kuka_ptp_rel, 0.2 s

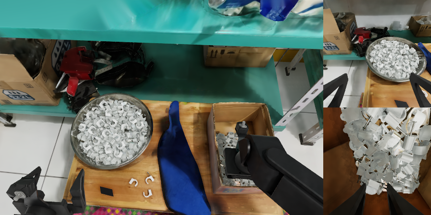R joints -60 29 85 -69 -91 -36 67, 494 -186 49, -9 11 -99, 2 -99 -11, 33. L joints -3 -6 2 113 5 1 -42, 437 238 165, 93 2 -38, 2 -100 -1, 99. Camera 340 -21 711, 46 6 -89, 8 -100 -3

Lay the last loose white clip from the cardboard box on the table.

R: PTP_REL {A1 -4.58, A2 0.90, A3 -0.09, A4 -2.59, A5 -0.29, A6 -2.13, A7 4.02}
R: GRIP(5.2)
